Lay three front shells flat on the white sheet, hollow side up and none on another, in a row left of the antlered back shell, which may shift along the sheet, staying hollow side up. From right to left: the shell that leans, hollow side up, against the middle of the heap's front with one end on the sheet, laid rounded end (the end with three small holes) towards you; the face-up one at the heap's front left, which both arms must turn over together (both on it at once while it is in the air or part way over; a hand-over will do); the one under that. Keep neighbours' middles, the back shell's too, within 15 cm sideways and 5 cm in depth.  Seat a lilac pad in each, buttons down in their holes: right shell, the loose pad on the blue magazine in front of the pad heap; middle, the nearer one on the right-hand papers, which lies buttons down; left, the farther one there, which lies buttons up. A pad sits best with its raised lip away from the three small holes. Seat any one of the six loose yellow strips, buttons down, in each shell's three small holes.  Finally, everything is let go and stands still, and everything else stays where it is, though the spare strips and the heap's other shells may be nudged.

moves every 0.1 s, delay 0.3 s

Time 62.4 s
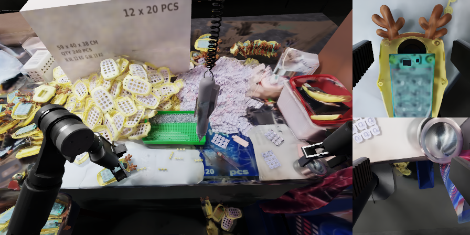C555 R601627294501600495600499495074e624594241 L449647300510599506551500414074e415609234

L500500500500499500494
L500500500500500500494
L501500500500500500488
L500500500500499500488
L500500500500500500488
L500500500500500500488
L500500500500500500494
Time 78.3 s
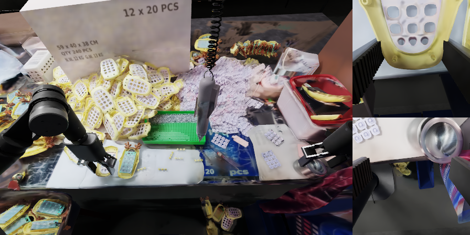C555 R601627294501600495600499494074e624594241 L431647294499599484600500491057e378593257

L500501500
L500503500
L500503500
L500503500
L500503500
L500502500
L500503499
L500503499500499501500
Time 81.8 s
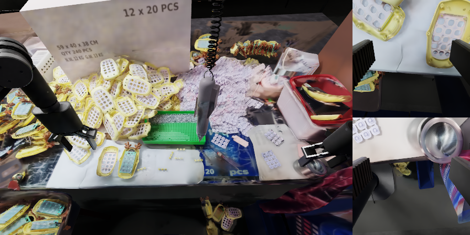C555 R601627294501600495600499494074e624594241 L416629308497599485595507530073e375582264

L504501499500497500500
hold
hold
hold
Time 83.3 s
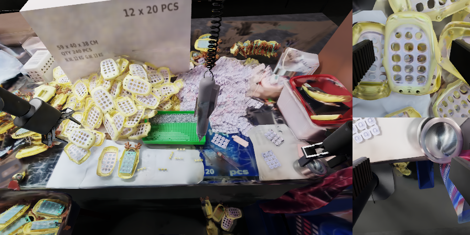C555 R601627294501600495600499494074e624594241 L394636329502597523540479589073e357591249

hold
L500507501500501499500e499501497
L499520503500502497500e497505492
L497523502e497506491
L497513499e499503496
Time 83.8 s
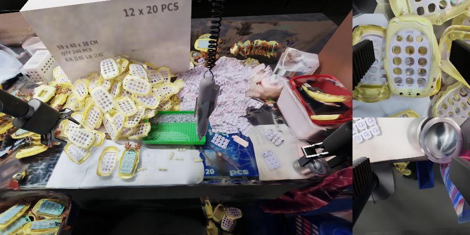C555 R601627294501600495600499494074e624594241 L395638330503597523540477589073e356592248

L499503499
hold
hold
hold
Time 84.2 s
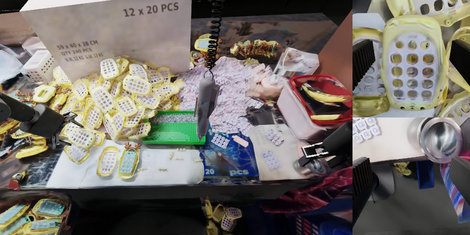C555 R601627294501600495600499494074e624594241 L395642330505597523540477589073e355593246

L499501500
L499502501
L500502501
L499502501
L499502501
L499502501
hold
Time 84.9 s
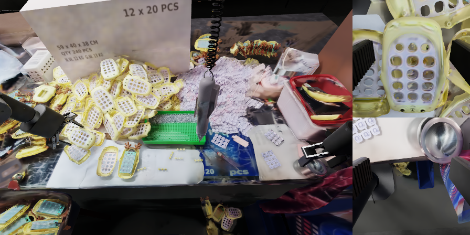C555 R601627294501600495600499494074e624594241 L394643330505597523541477589073e355593246

hold
hold
hold
L500500500499500500494
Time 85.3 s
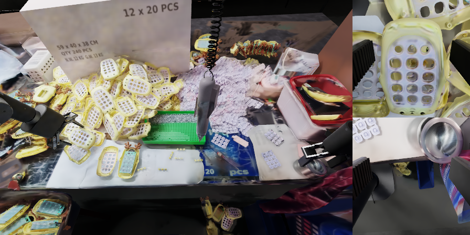C555 R601627294501600495600499494074e624594241 L394644330505597523541478589073e355593246

L500500500499500500494
L500500500500500500488
L500500500500500500488
L500500500500500500488
L500500500500500500488
L500500499500500500494
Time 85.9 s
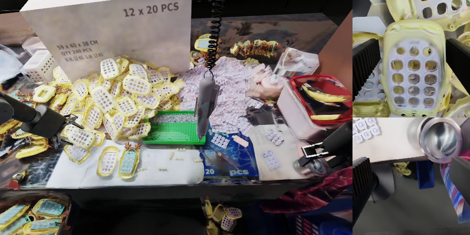C555 R601627294501600495600499494074e624594241 L394644330504597522540478589060e355593246

L500500500500500500494
L500499500500500500494
L500497500500500500504
L500486497
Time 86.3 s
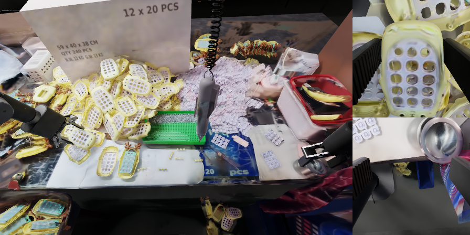C555 R601627294501600495600499494074e624594241 L394644330504597522540478589059e355593246

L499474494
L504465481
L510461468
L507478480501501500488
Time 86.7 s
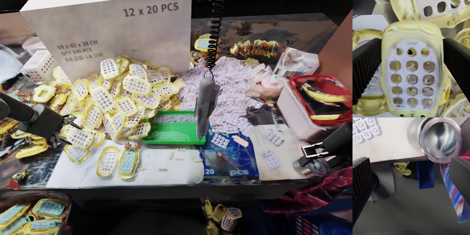C555 R601627294501600495600499494074e624594241 L394637327504598521541479589056e363595247

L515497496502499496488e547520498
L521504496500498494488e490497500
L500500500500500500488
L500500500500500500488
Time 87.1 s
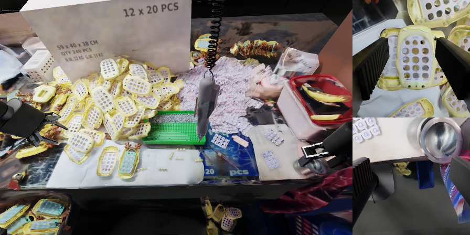C555 R601627294501600495600499494074e624594241 L396629320505598521540479589039e377601247

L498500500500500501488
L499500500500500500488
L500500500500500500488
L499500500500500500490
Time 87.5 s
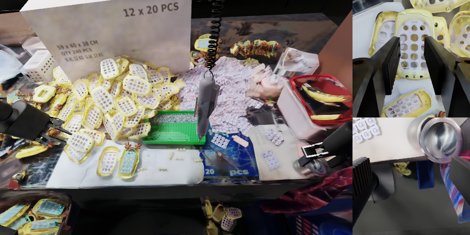C555 R601627294501600495600499494074e624594241 L395629321504598522540479589023e383602246

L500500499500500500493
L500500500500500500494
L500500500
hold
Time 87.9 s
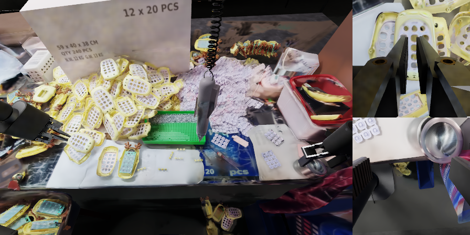C555 R601627294501600495600499494074e624594241 L395629321504598522540479589001e383602246

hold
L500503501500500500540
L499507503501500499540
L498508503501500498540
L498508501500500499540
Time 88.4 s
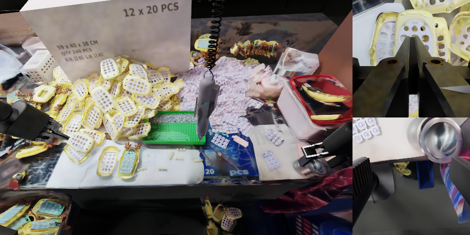C555 R601627294501600495600499494074e624594241 L395629321504597522540478589009e382603246

L499507501500500499533e507503498
L499506502500500499521e509503498
L501505502500500499508
L500504501
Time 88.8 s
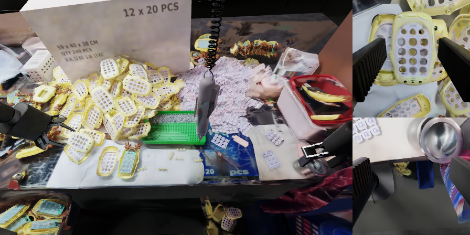C555 R601627294501600495600499494074e624594241 L394632322506597523540477589069e382604244

L499505501
L499504501500500499500
L499504500e508502499
L499503501e510502499
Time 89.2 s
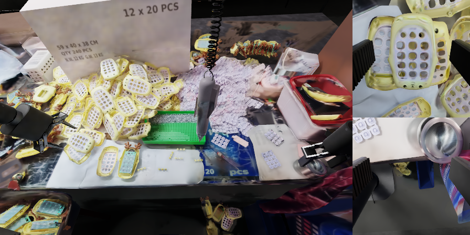C555 R601627294501600495600499494074e624594241 L394634323507597523540476588073e384605243

L502503501
L501503501
L500502501500500499500
L499502500
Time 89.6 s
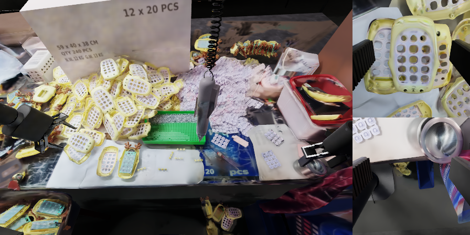C555 R601627294501600495600499494074e624594241 L394635323507597523540476588073e386605243

L499502500
L500503501e508501499
L500503501e509501499
L502502500
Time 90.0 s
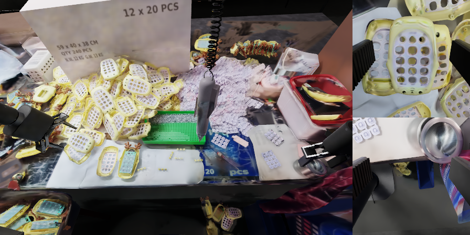C555 R601627294501600495600499494074e624594241 L393636324507597523540476589073e387605243

L500502500500500499500
L499502501
L499502501
hold
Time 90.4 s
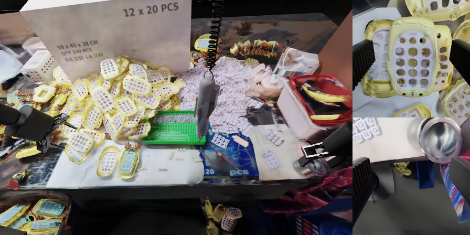C555 R601627294501600495600499494074e624594241 L393637324508597523539475589073e388605242

hold
Le505501499
Le505501499
hold
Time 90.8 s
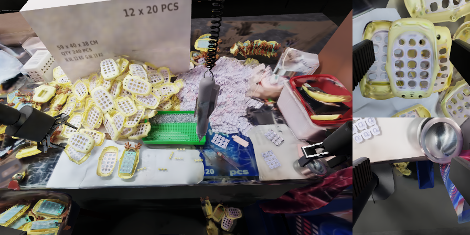C555 R601627294501600495600499494074e624594241 L393637324508597523539475589073e388606242

hold
hold
hold
L502508502e501502497
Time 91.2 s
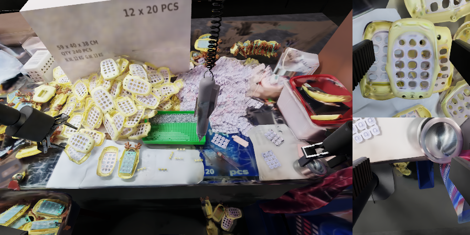C555 R601627294501600495600499494074e624594241 L394638325509597523539475588073e389606241

L504522505e501505492
L505525504e500506492
L503514500e500503496
L500503499
L500500499
hold
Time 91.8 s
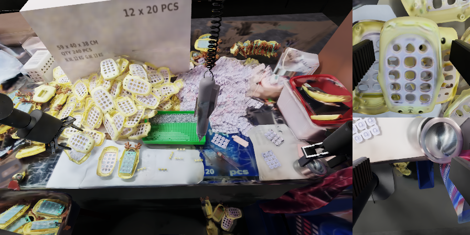C555 R601627294501600495600499494074e624594241 L395645326509597523540476589073e389607240

hold
L500500500500501500494
L500500500500501500494
L499500500500500500488
L500500500500500500488
L500500500500500500488
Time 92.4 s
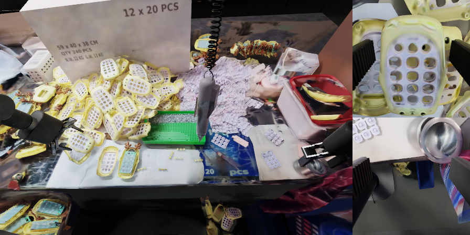C555 R601627294501600495600499494074e624594241 L395645326509597523540476588068e389608240

L500501500499500500488
L500501500499500500494
L500501500500500500494
L500501499500500500494
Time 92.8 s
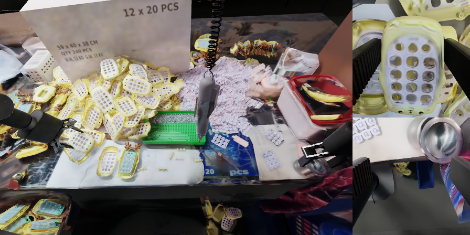C555 R601627294501600495600499494074e624594241 L395644327509597523540475588060e389607240

L501501499500500500504
L500502499
L500502499
hold
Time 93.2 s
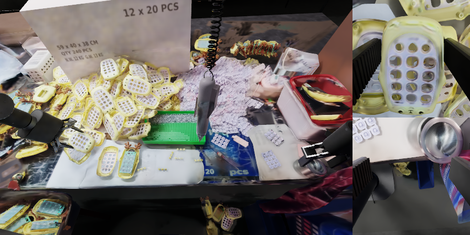C555 R601627294501600495600499494074e624594241 L395644327509597524540475588060e389607240

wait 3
L500500498
L499498498
L499494498
L499489498
L500492499
L500497500
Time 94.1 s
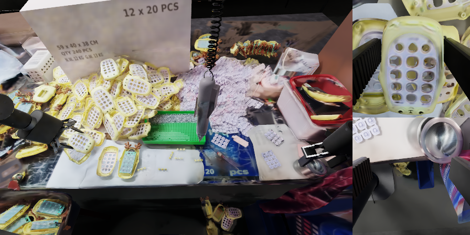C555 R601627294501600495600499494074e624594241 L395644325508597522540476588060e389607240

L500500500
hold
hold
L500493498
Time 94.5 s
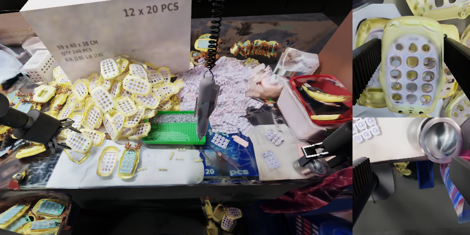C555 R601627294501600495600499494074e624594241 L395642324508597522540476588060e389606241

L499486497
L518475498
L537466499
L527478501
L509493502
hold
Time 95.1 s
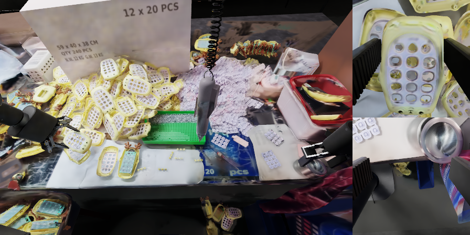C555 R601627294501600495600499494074e624594241 L403632323508597523540476589060e392605244

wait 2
L506501497497500498500e502498503
L523502488492498494500e509494508
L542501478485495491500e518489513
L557496467479495489500e526484518
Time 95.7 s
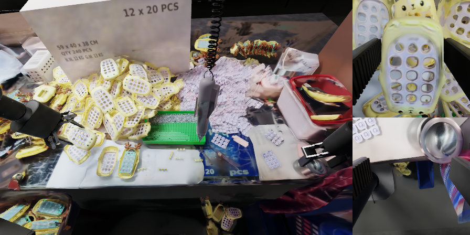C555 R601627294501600495600499494074e624594241 L406632321511598519539478590060e397602247

L563487460475497490500e530480520
L560479456474498492500e532477520
L552472457475500495500e531476517
L541470461478501499500e528477515
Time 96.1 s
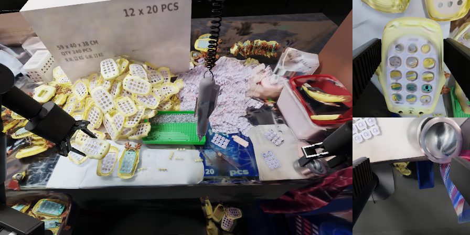C555 R601627294501600495600499494074e624594241 L426630307522597491530502595060e405597252

L528473470484502500500e522481511
L516483483491503500500e514488506
L506493495497501500500e505495503
L502498500
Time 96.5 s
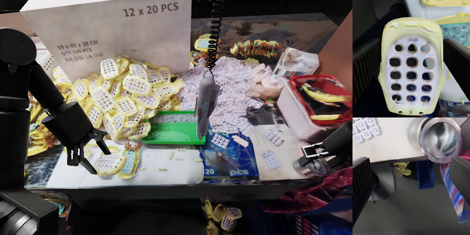C555 R601627294501600495600499494074e624594241 L443618289524588458531534589060e416589258

hold
hold
hold
R476503504502494504500e491504500
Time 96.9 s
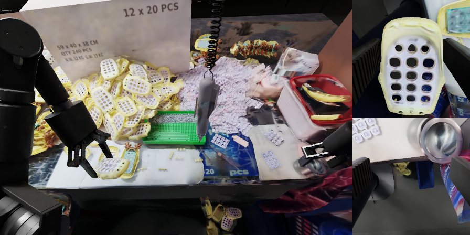C555 R600628294500600496600500496074e619595241 L444617288524587457531535588060e418587259

R415505511507479516500e469513501
R348497507513464529500e445520499
R397495499508477520500e462514498
R390481487508477522500e458512497
R354461477513470531500e446512495
R388462473509478524500e455509495
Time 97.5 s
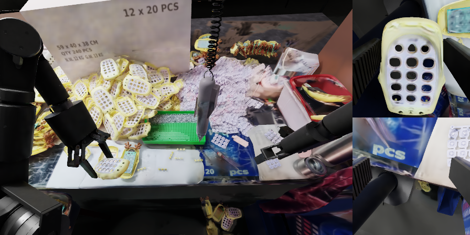C555 R559627297474596504592524531074e607599241 L444617288524587457531535588060e418587259

R456483486503492510500e481503498
R492497497
hold
hold
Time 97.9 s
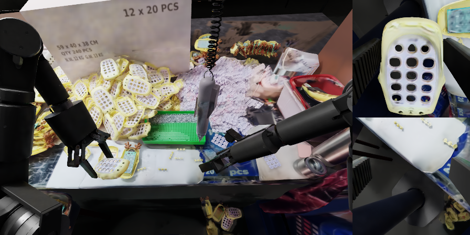C555 R517615291444583504568543560074e594603240 L444617288524587457531535588060e418587259

hold
R495500500501499501500e499500500
R483501500504496503500e496503496
R467501499507494507500e493507490
R453500496509492511500e490511483
R445498493511491513500e488514479
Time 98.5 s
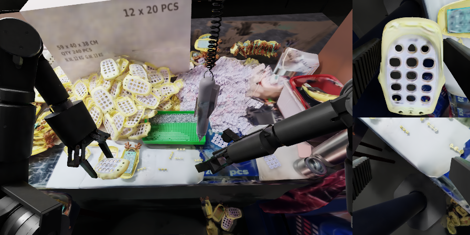C555 R514615292442581506565543563074e592604238 L444617288524587457531535588060e418587259

R440494490513492515500e487514476
R439489487513492515500e487514474
R443486485512493515500e486512476
R450483486512495514500e488511476
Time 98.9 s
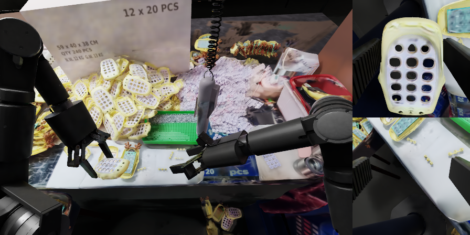C555 R491613292426566512549540578074e588609231 L444617288524587457531535588060e418587259

R460484487510497512500e490509479
R470486490507498509500e492506484
R483493493503499505500e495504490
R494497496e498502496
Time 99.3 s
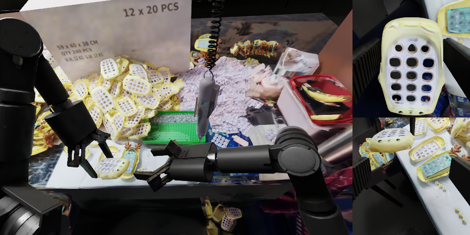C555 R468605287413546517534531589074e583613222 L444617288524587457531535588060e418587259

R499499498
hold
hold
hold
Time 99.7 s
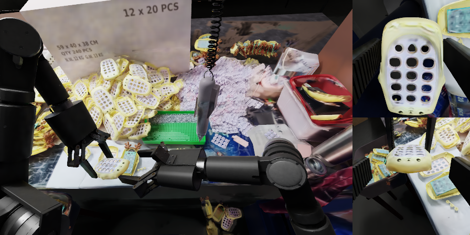C555 R465603286411543517532531590074e581614219 L444617288524587457531535588060e418587259

R490507501e494501497
R472521501e483501491
R468524498e481501489
R483511496e490501494
R496501498
hold
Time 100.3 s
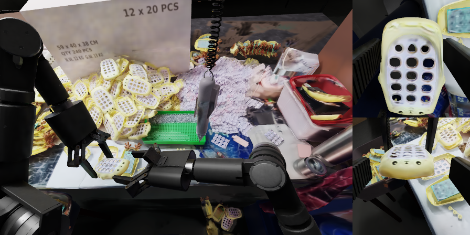C555 R457610286411543518532530590074e578615218 L444617288524587457531535588060e418587259

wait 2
R500500500501500500494
R500500500501500500494
R500501500500500500488
R500500500500500500488
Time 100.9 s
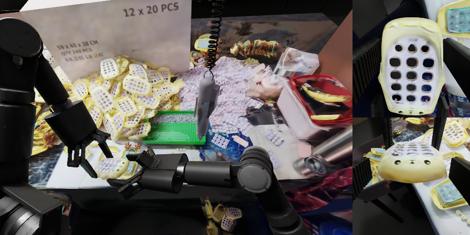C555 R455610286411543517532530590074e576615217 L444617288524587457531535588060e418587259

R500500500500500500488
R500500500500500500488
R500500500500500500488
R500500500500500500494
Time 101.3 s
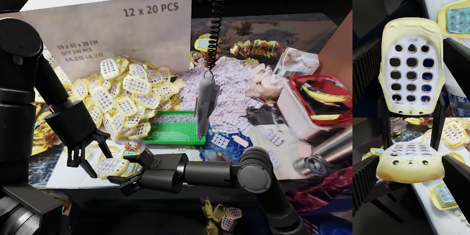C555 R456610286411543517532530590060e576615216 L444617288524587457531535588060e418587259

R500500500500500500494
R500500500500500500494
R500500500500500500504
hold
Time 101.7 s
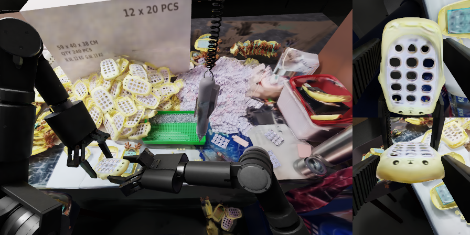C555 R456610286411543517532530590059e576615216 L444617288524587457531535588060e418587259

hold
L500500500500500500515
L500500500500500500515
L500500500500500500512
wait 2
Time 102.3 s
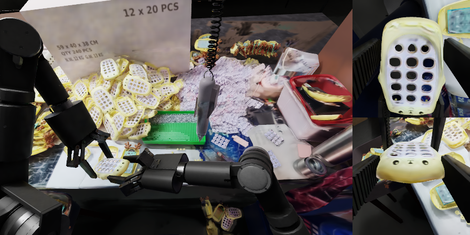C555 R456610286411543517532530590059e576615216 L444617288524587457531535588070e418587259

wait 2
L494479510
L488458520
L492471515
L497491506e490494507
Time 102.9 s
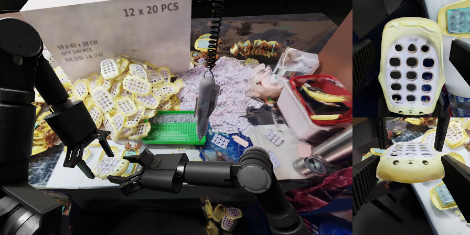C555 R456610286411543517532530590059e576615216 L443611290524587456532536588073e417584261

Le491501502
L498501500
hold
hold
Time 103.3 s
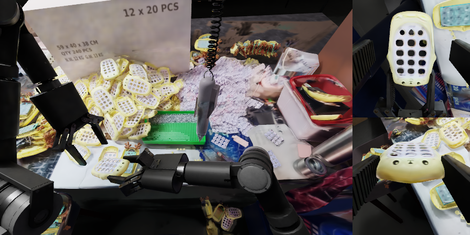C555 R456610286411543517532530590059e576615216 L442606293524587457532535588073e415579265

hold
R500500500480510504500
R500500500460519507500
R498498500457521508500e479501487
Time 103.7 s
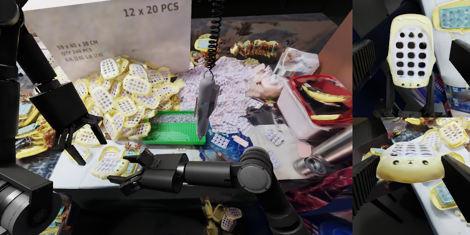C555 R456610286411543517532530590059e574615215 L441606293524587457531535588073e415579266

R498497500457521508500e484500490
R500499499457520507500
R499499500456521508500
R498497500456521509500e482498489
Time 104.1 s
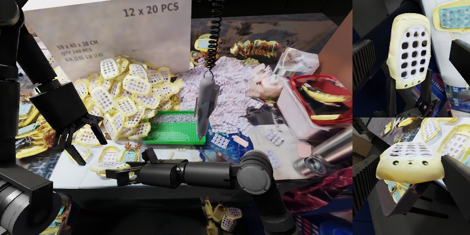C555 R455611286411543518546580539059e566615210 L441606293524587457531535588073e415579266

R498497500456521509500e488498493
R500500500457520507500
R499499500457521507500
R498497500457521508500e478493489
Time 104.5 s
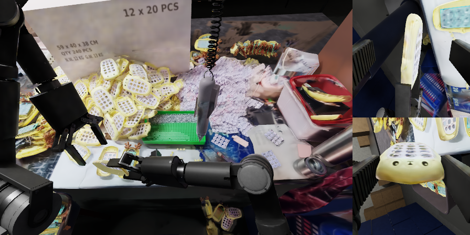C555 R456611286411543517531583454059e555613204 L441606293524587457531535588073e415579266

R498496499456521509500e484494492
R500500500457521507500
R498498500457521508500
R498497500456521508500e502501501
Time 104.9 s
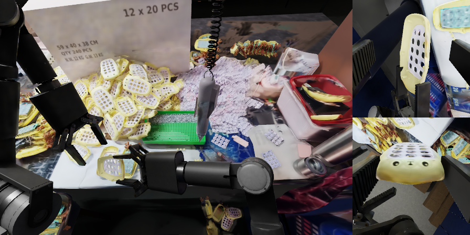C555 R455610286411543518498534406059e547611200 L441606293524587457531535588073e415579266

R500500500457520507500e506503504
R501501500478510504500
hold
hold
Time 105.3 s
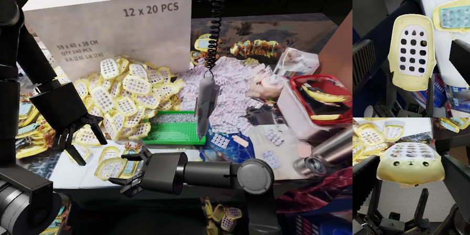C555 R455610286411542518468471410059e544610199 L441606293524587457531535588073e415579266

hold
L496505503502500500500e494503499
L484520512506501499500e479512496
L468539521511503499500e461523491
L453551524515506500500e446530484
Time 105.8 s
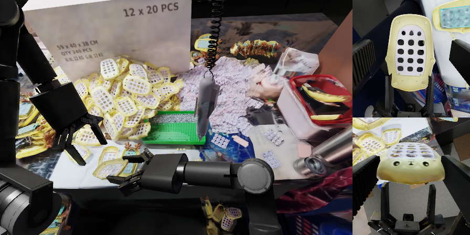C555 R455610286411542517468470410059e545610200 L441607294524587458531534589073e411581265

L442556522517509502500e438531477
L437555517517511505500e436528472
L441548511514512506500e441521471
L452536505510511506500e454513476
